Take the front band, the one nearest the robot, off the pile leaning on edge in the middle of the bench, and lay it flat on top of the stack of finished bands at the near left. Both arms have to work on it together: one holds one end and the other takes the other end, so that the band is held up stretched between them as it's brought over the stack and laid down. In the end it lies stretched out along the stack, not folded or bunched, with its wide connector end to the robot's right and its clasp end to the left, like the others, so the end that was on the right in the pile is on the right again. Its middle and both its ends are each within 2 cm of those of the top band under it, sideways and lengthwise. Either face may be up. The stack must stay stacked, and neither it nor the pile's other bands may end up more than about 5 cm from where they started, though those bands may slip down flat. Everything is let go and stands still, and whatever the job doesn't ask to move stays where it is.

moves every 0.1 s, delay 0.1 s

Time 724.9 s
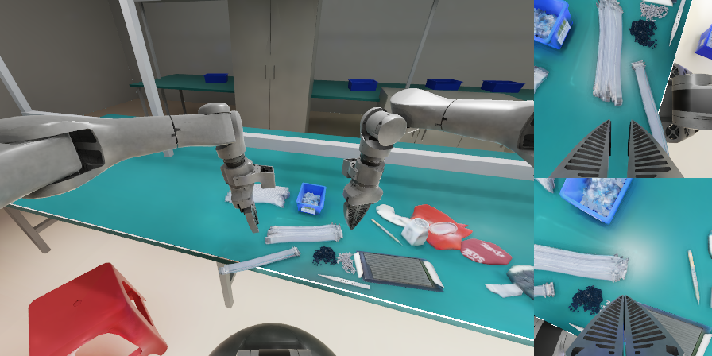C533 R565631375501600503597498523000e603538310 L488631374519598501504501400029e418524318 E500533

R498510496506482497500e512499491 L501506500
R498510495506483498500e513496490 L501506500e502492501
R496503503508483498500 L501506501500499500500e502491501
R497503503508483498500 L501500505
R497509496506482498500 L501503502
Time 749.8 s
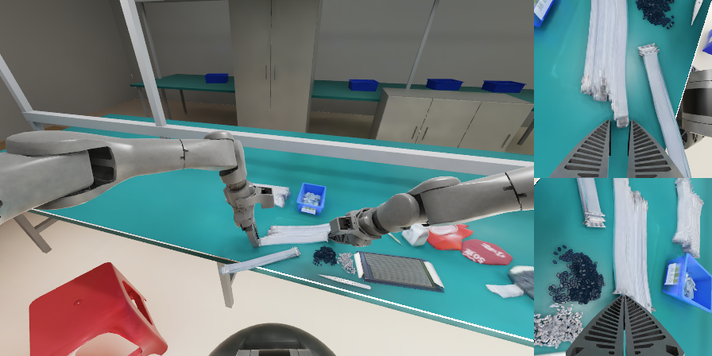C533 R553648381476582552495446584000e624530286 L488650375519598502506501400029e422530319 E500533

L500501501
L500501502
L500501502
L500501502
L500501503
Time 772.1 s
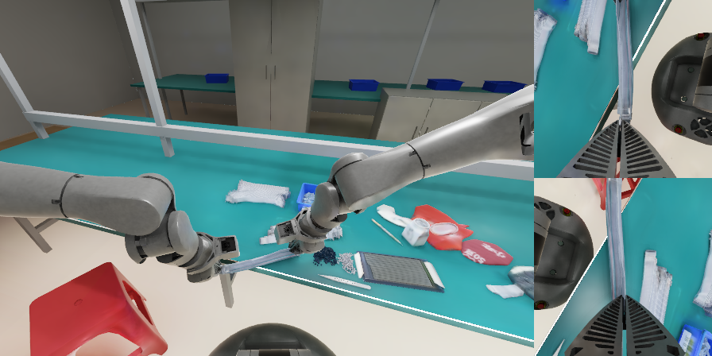C533 R517645364483591538478459588001e600529313 L461645347506589545522543412001e391523298 E500533

R502503501
R501502501
hold
hold
hold
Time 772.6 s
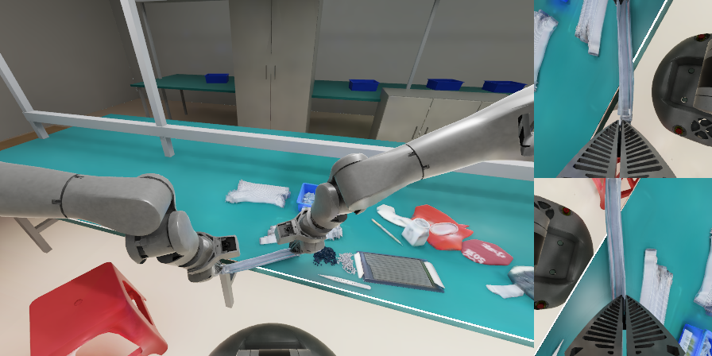C533 R518645365484591538478459588001e600530313 L461645348506589545523543413001e391523298 E500533

hold
R500501499 L500502501
R500502498 L500504501
L499503501
hold
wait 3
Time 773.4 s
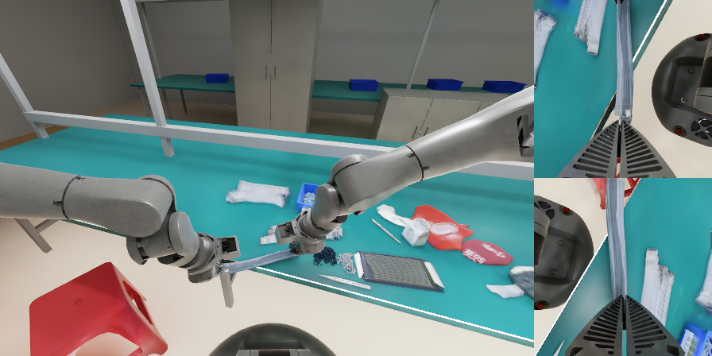C533 R518646364484591538478459588001e600530313 L461646348506589545523543413001e391523298 E500533

R501499499500500500514 L500500500500500500514
R501499498500500500512 L500499499500500500512
R500498497500500500508 L500499498500500500508
R500498497 L501498498
R500497497 L501498497e503491504
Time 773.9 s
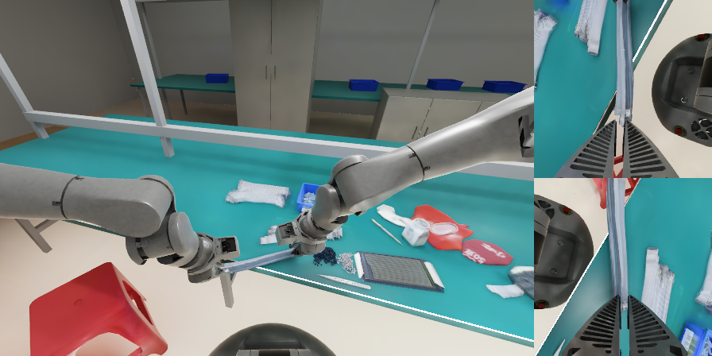C533 R518646364484591538478459588011e600530313 L461646347506589545523543413012e391523298 E500533

R500496496 L501497497e504489505
R500493494 L505489500
R501490493 L505489496
R503486496 L501488494
R505483500 L495486496
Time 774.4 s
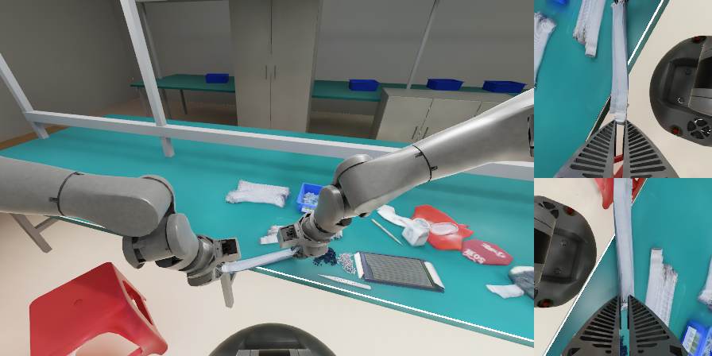C533 R519644361484591538478459589011e602529312 L462644344507589545523543412012e392520299 E500533

R506483500 L492485498e495484493
R505487500 L494488497e498484495
R505487501 L497484502
R506486502 L495485500
R506483503 L492486498
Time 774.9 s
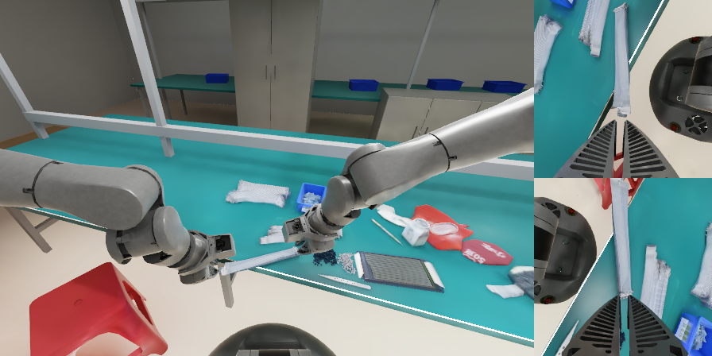C533 R523638361484591538478459589011e605525309 L460638342507589545523543412012e390514295 E500533

R505483502 L491486498
R504483503 L491485499e495484490
R502488502 L494490500e499484495
R499493502 L501489508
R497497500 L502495505
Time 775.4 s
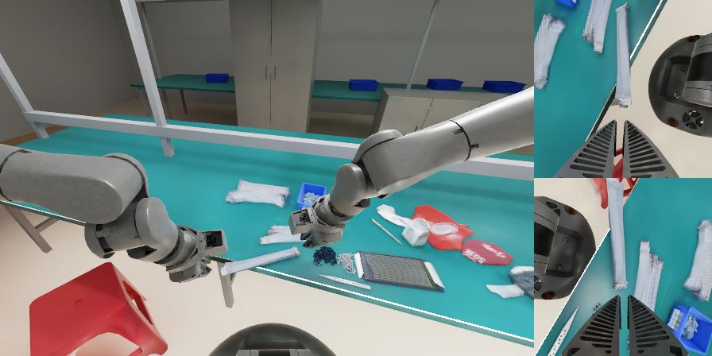C533 R526633361485591538478459589011e608521307 L456633340506589545523542412012e387510290 E500533

R497497500 L501498501
R497497500
R497497500
R498498500
hold
hold
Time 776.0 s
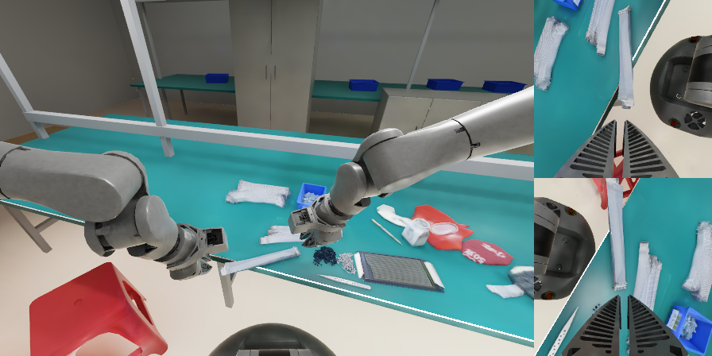C533 R525632361484591538478459589011e608520307 L457632341506589545523543413012e387509291 E500533

hold
hold
L508506505493499498540
L516512510485498497540
L520512516483498497530
L520513516482499497512
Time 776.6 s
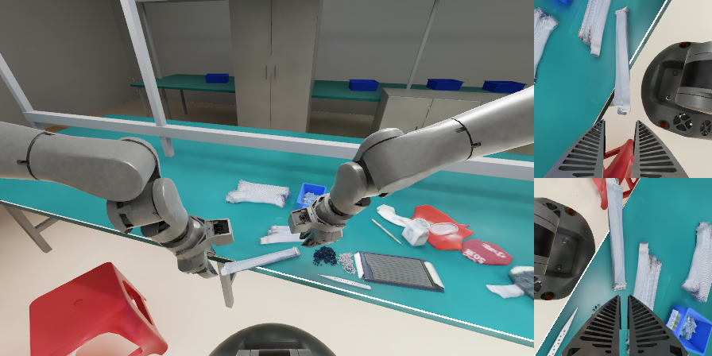C533 R525632361484591538478459588011e608520307 L461636343509594533526530408051e392506296 E500533

L517513513483499497506
L514512511484499498500
L511514508489499499500e526499521
L509514508495500499500
L506511502
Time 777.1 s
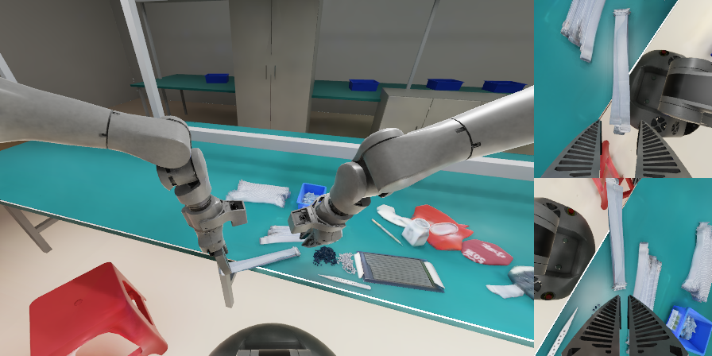C533 R525632361484591538478459588011e608520307 L468641348513599508528505404059e404504307 E500533

L503510501
L501511500498500500500
L500510500
L500508499
L500508499
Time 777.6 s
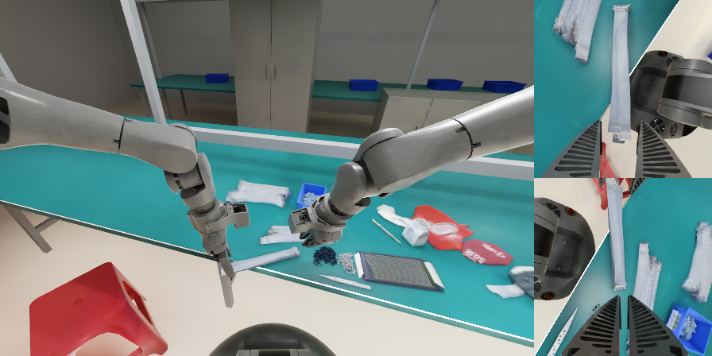C533 R525632361484591538478459588011e608520307 L469646349513599506528502404059e407506310 E500533

L500507500
L499507501
L499507501
L499506500
L499504500
